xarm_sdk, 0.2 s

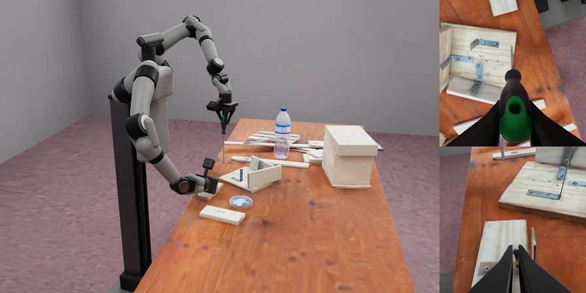R 298 -50 54, 3 95 -32, 100 -6 -8, 5. L 294 118 283, 0 0 -100, -95 30 0, 24. Camera 923 -1647 847, -33 88 -34, 94 35 0
right.set_servo_cartesian([298.2, -50.0, 53.5, -166.6, -70.8, 74.1])
right.set_gripper_position(50)
left.set_servo_cartesian([293.7, 117.5, 282.9, 179.8, -0.1, -107.7])
left.set_gripper_position(231)

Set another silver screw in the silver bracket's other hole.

right.set_servo_cartesian([297.2, -49.1, 48.4, -166.7, -70.7, 74.3])
right.set_gripper_position(0)
left.set_servo_cartesian([293.8, 117.4, 283.0, 179.9, -0.1, -107.6])
left.set_gripper_position(125)
